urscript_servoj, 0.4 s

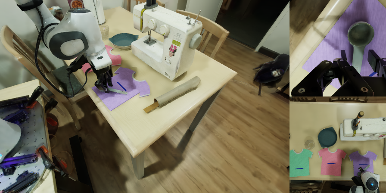R joints 31 20 -18 -148 5 170 52, 437 64 33, 5 -9 -99, 66 75 -3, 42. Camera 351 -428 552, 32 53 -78, 86 -50 1
servoj([0.5452, 0.3524, -0.3215, -2.5896, 0.0837, 2.9586, 0.9011])
rq_move(133)

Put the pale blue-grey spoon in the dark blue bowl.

servoj([0.4851, 0.3889, -0.2633, -2.5817, 0.1126, 3.0127, 0.8686])
rq_move(134)
